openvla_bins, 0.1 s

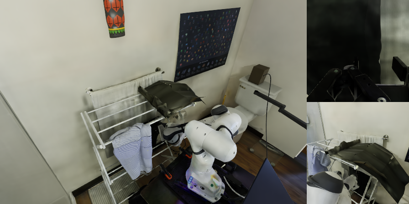R -1 215 1468, -74 0 67, -22 -95 -24, 55. Camera 964, 0 -80 -60

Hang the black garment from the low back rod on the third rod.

128 128 128 128 128 128 166
